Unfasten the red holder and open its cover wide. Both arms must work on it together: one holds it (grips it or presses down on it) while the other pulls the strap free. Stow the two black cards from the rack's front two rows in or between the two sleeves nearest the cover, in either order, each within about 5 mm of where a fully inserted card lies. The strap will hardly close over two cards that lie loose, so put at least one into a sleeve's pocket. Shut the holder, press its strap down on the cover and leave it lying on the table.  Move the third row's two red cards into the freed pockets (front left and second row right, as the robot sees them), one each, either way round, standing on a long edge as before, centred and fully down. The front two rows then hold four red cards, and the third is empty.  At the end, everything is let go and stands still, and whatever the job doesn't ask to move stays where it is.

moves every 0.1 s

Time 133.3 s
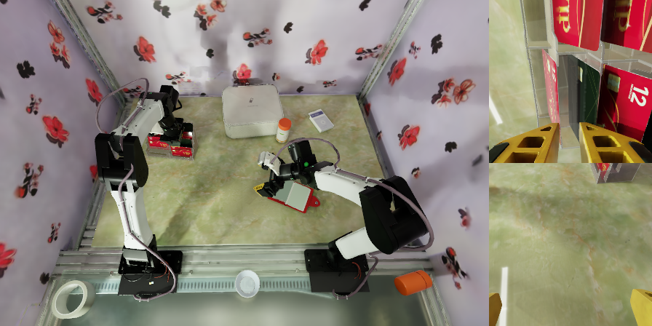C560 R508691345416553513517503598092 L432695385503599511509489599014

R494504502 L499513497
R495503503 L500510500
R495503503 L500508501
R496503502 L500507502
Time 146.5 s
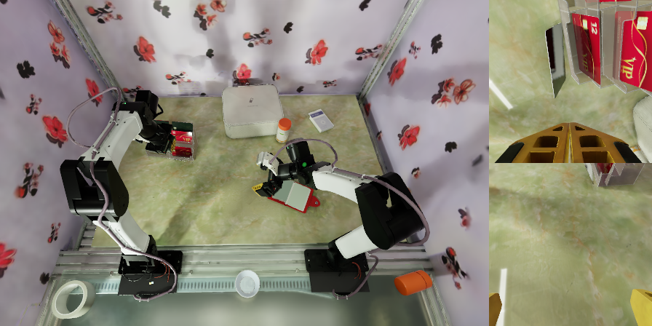C560 R507692346415552512515502599092 L433682369524595519526475593000

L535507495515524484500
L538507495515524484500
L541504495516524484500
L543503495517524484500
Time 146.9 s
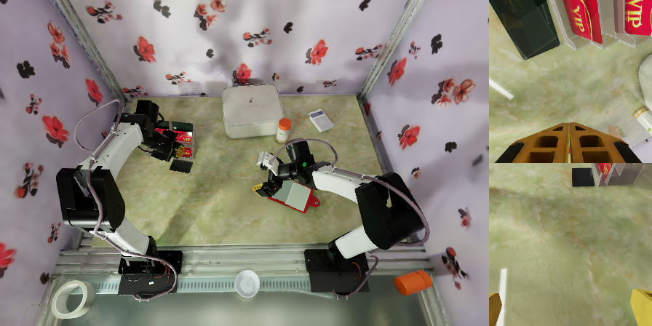C560 R507692346415552512515502599092 L442684365541588522538461584000

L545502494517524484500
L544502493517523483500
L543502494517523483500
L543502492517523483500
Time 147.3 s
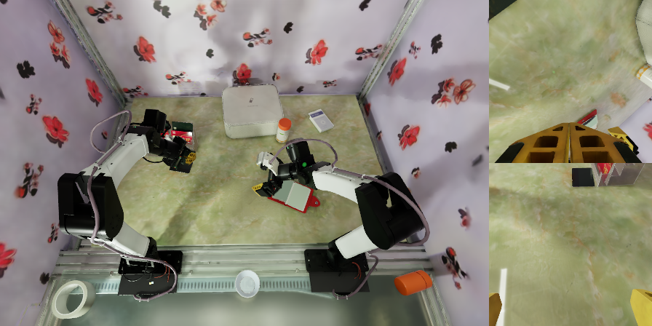C560 R507692346415552512515502599092 L454686361558579521546447571000

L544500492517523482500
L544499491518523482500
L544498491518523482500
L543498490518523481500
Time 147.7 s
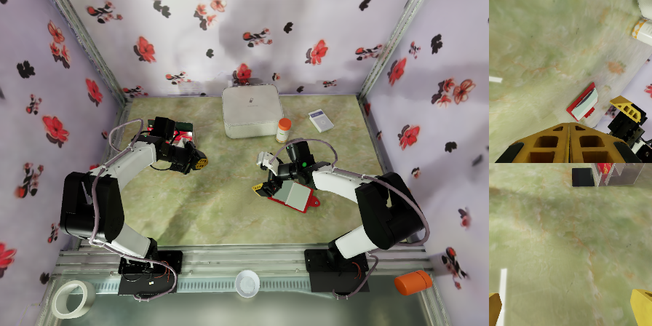C560 R507692346415552512515502599092 L466687357572567516550433555000

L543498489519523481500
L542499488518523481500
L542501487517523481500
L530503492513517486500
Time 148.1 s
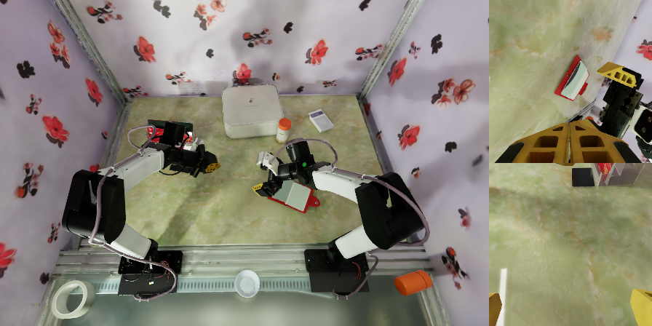C560 R507692346415552512515502599092 L476685354583555510548420537000

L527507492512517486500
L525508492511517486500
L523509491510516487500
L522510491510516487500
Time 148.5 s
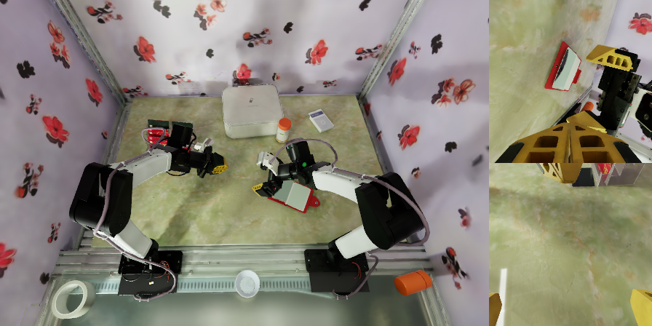C560 R507692346415552512515502599092 L484685353590544502543413524000

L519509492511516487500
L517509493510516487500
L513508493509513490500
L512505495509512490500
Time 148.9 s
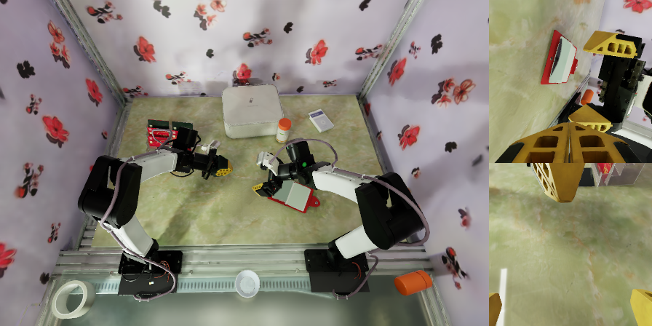C560 R507692346415552512515502599092 L487687351592538495538409516000

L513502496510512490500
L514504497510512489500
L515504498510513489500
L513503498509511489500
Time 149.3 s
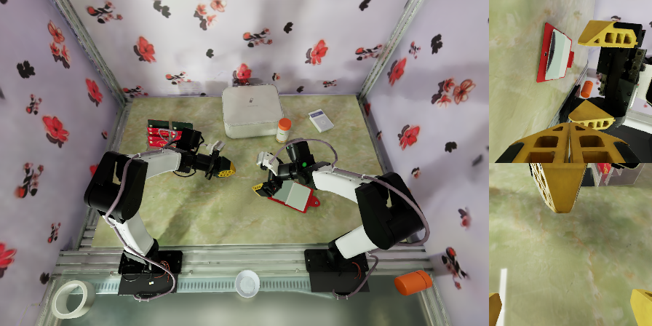C560 R507692346415552512515502599092 L491688350594533489534406508000

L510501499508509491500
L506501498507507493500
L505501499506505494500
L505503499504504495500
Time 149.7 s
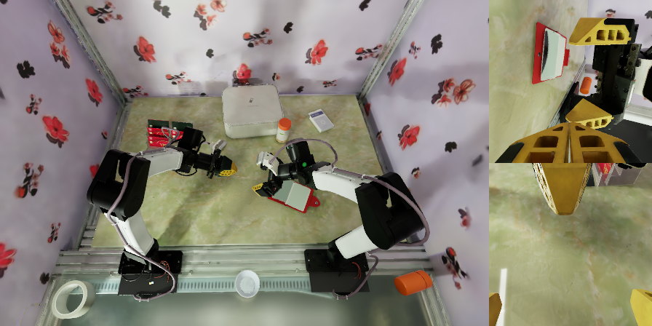C560 R507692346415552512515502599092 L492687350594530487531405504000

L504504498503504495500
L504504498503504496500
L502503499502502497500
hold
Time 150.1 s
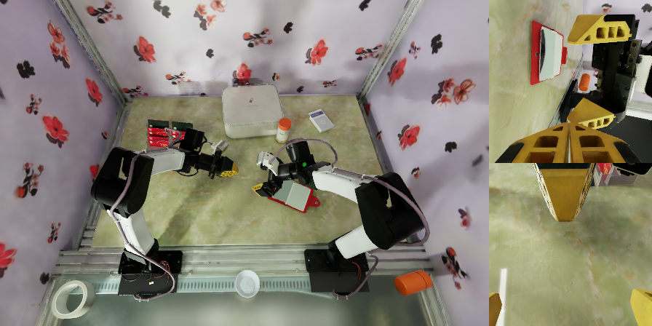C560 R507692346415552512515502599092 L493688350595527484527404500000

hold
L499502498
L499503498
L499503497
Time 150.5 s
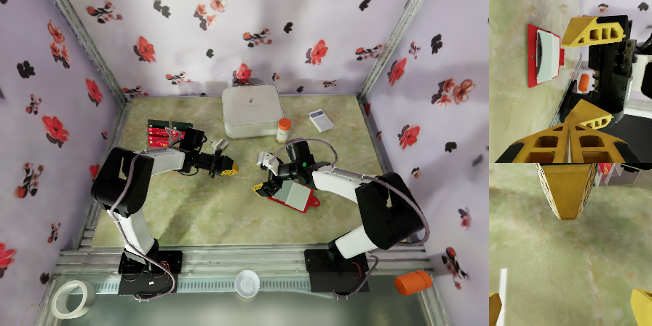C560 R507692346415552512515502599092 L493688351595526484526403498000

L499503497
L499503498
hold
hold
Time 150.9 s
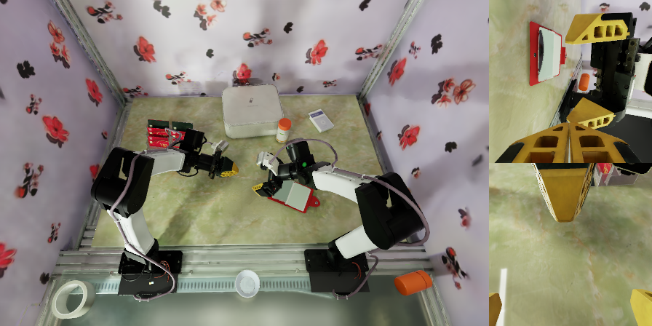C560 R507692346415552512515502599092 L493688350595526484526403499000

hold
L488500501505497506511
L476499502510494511511
L465498502515491515519
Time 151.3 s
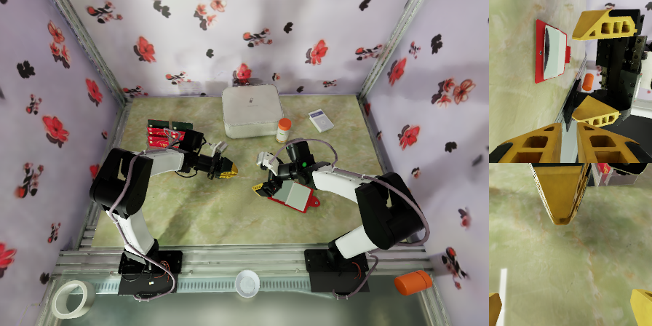C560 R507692346415552512515502599092 L491689349594530486530405498013

L458495504519490517511
L456496504520489519517
L456500504519490520512
L456503502518490521517
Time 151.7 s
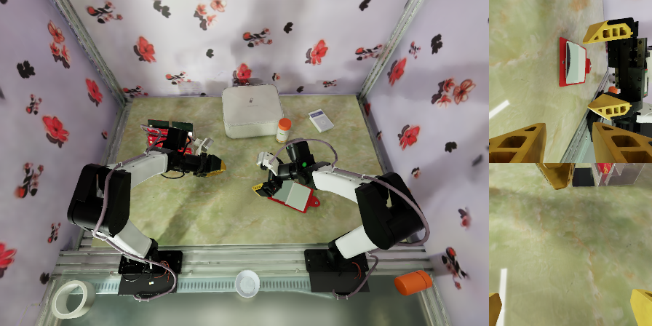C560 R507692346415552512515502599092 L479686351589545503544412485034

L455503503518489521511
L456504503519489521515
L457505505519489521510
R500506500499500499500 L459507508519489522511
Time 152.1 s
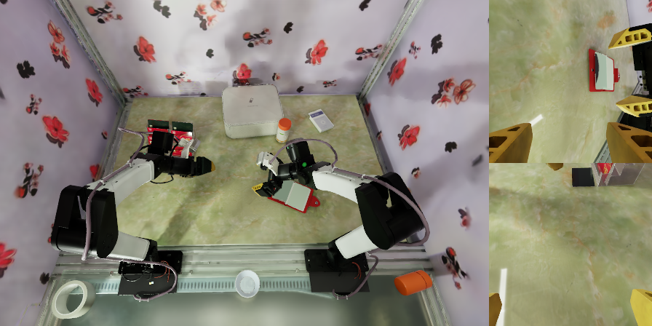C560 R507692346415552512515502599092 L468686351580557521560424476053

R499513501499500498500 L460510510519489522507
R498519501499501497500 L461511511520489522510
R498521502500501496500 L461509515521489522507
R497519504502501496500 L461505519523488522509
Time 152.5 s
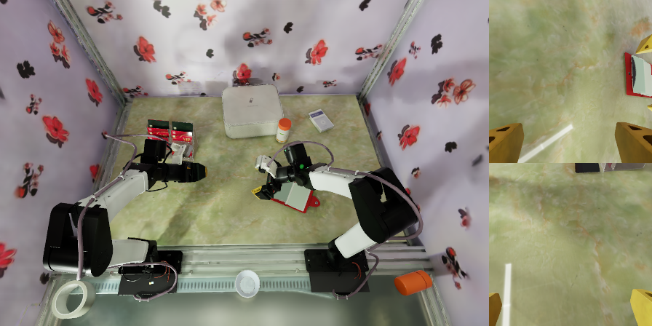C560 R507698345417555510515506599092 L459691350566566535575439474065

R497517506503501497500 L461502521525488521506
R497518506503501497500 L460502522525488521510
R498519506503500496500 L460500523526488522507
R498519506503500496500 L459498524526487522509
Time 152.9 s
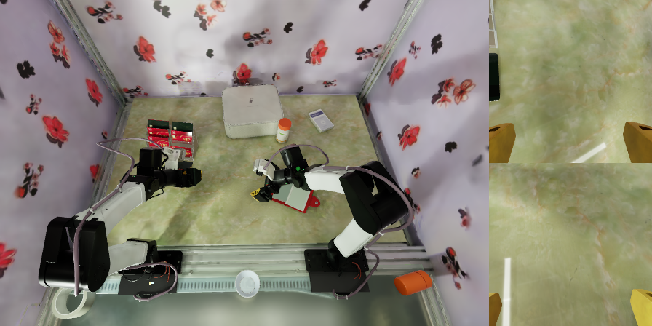C560 R506704345419558509516506599092 L451695351553569549585455472075

R497518507503500496500 L459496524527487522506
R497510507504500498500 L458494525527487522510
R497503507504500499500 L457492526527487522507
R498498507505501501500 L459491527527487521509
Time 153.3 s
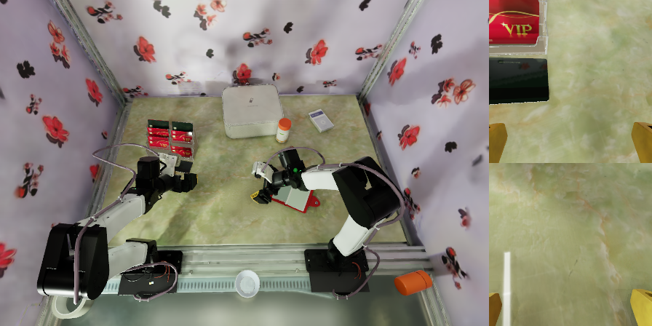C560 R506709345422561509516506599092 L441700353534567566594477475088

R498497507505501501500 L461489526526487520506
R498497506504500501500 L469486524522490515500
R498499504 L475489523517492512500
R499499503 L479491522514493509500
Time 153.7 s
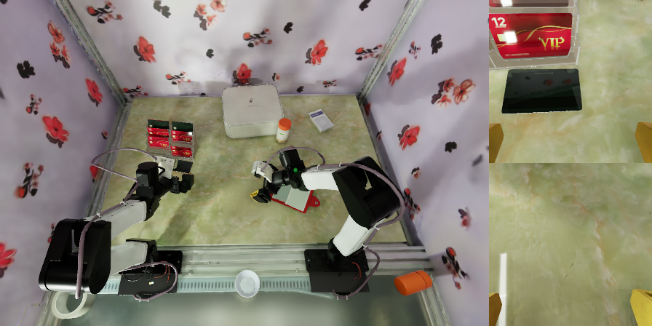C560 R506708346421561510516504599092 L436702355524562575597489477092

R499499503 L482495519511494507500
L483492515510494506500
L485491515509495505500
L486491514509495505500
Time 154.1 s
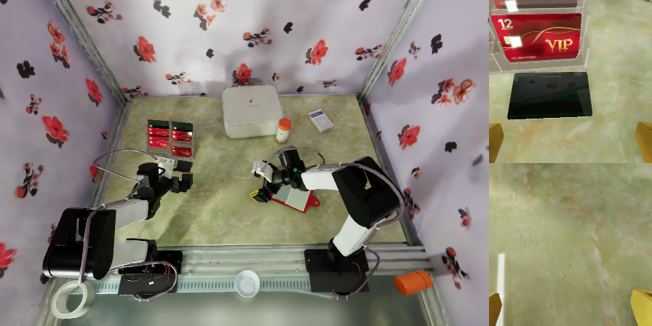C560 R505708346421560511516503599092 L435704358522559577597492478092

L486496513508495505500
L486497512507496505500
L486497513507496505500
L487493513507496504500
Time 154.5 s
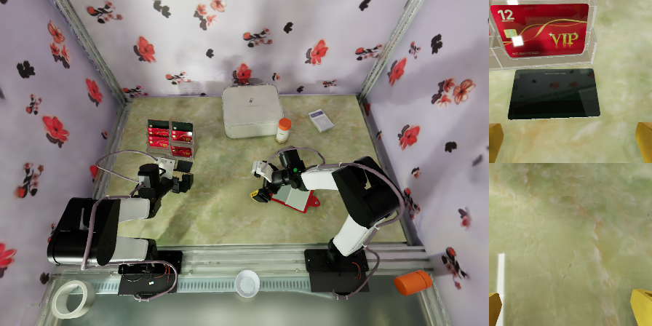C560 R506708346421560511516503599092 L434707358521560577597493479092

L488490511507496504500
L488488510507496504500
L489489509507496504500
L489489509506496504500
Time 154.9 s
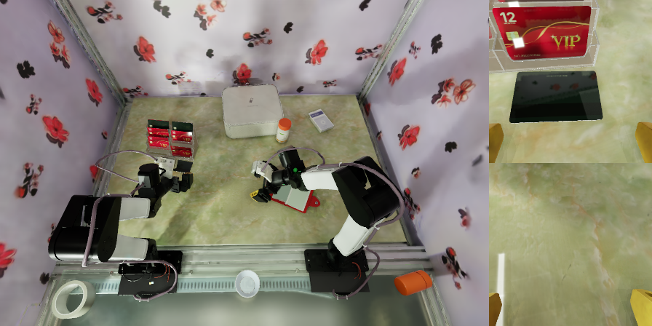C560 R506708346421560511516503599092 L434706359521559578598493479092

L489490509506496504500
L490491507505497504500
L493493506504497503500
L496495504503498502500
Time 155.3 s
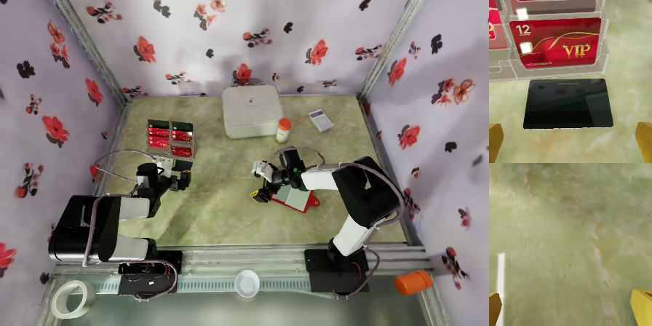C560 R506708346421560511516503599092 L431705361517556581598497481092

L498496502
L500498501
hold
hold
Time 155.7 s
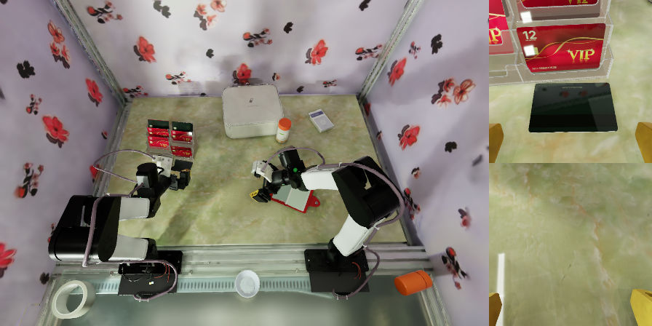C560 R505708346421560511516503599092 L431704361516555582598498482092

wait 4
L502504503
L503508506
L503511509499500500500
L503512509
